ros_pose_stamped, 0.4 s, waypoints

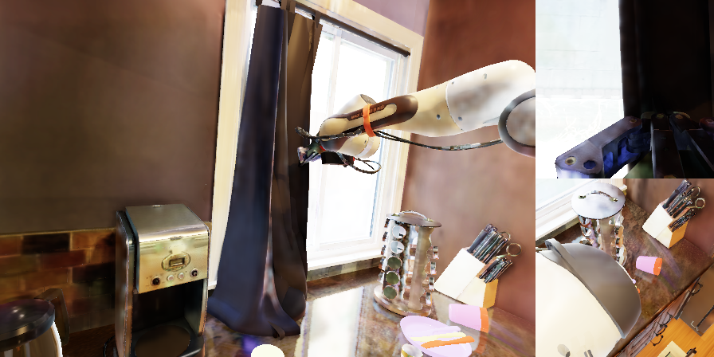R 815 -18 511, 82 -1 -58, 1 100 0, 0. Camera 50 619 538, 84 -54 -10, -54 -84 8
pose: {position: {x: 0.8147, y: -0.0183, z: 0.5109}, orientation: {x: 0.005, y: 0.888, z: -0.002, w: 0.459}}
gripper: {position: 0.0004}

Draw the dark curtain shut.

pose: {position: {x: 0.8342, y: -0.0199, z: 0.5098}, orientation: {x: 0.008, y: 0.890, z: -0.005, w: 0.456}}
